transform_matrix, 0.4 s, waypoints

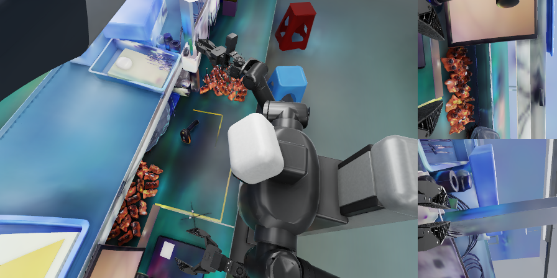R 435 -634 439, 86 -51 1, -50 -86 -13, 19. L 272 238 218, 96 -12 -27, -13 -99 -2, 92. Camera 156 229 1109, 12 -46 -88, -97 -25 0
right matrix: -0.077 -0.500 0.863 0.435 -0.105 -0.856 -0.506 -0.634 0.992 -0.129 0.014 0.439; gripper: 0.019
left matrix: 0.262 -0.126 0.957 0.272 -0.053 -0.992 -0.116 0.238 0.964 -0.020 -0.266 0.218; gripper: 0.092

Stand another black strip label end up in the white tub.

right matrix: -0.075 -0.502 0.862 0.432 -0.105 -0.855 -0.507 -0.635 0.992 -0.128 0.012 0.455; gripper: 0.020
